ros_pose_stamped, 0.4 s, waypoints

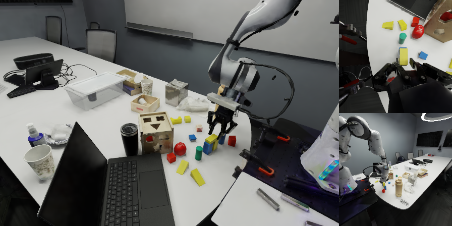R 379 -39 79, 6 42 -91, 99 -13 0, 44. Camera 120 598 609, 54 -65 -54, -76 -65 2
pose: {position: {x: 0.3791, y: -0.0394, z: 0.0795}, orientation: {x: -0.733, y: -0.644, z: -0.165, w: 0.141}}
gripper: {position: 0.0444}

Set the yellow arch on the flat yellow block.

pose: {position: {x: 0.3778, y: -0.0379, z: 0.0795}, orientation: {x: -0.733, y: -0.645, z: -0.164, w: 0.142}}
gripper: {position: 0.0704}
